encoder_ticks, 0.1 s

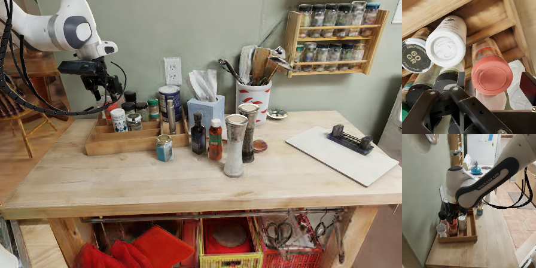R joints 16 5 21 -126 -5 140 9, 467 342 149, 11 6 -99, -50 86 -1, 69. Camera 165 -562 510, 56 66 -51, 75 -66 -3
2226,2108,2288,620,1990,3637,2151,69

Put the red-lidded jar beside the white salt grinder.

2225,2123,2290,642,1991,3639,2127,68
